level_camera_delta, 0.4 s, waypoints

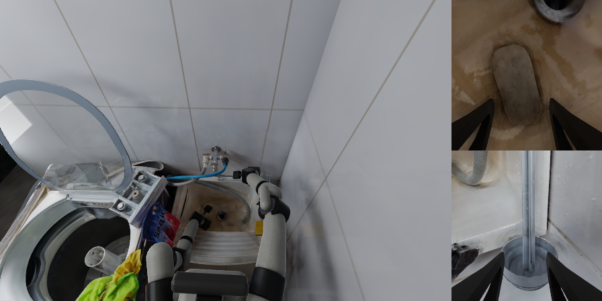R 152 1011 668, 22 91 34, 11 -37 92, 45. L -153 1372 557, 26 95 16, 81 -13 -57, 58. Camera 1108, -1 75 66, 100 1 0

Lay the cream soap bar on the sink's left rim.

R497498502500501500501 L501501501501496503502
